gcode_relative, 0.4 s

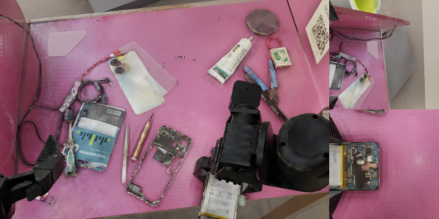R 324 -105 15, 0 0 -100, -37 -93 0, 75. L 377 232 259, 80 -13 -58, -17 -99 -1, 108. Camera 154 41 773, 42 -5 -91, -13 -99 0

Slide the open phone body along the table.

T1 G91 G1 X52.5 Y-4.3 Z0.3 A0.3 B0.3 C-0.2 S62.5
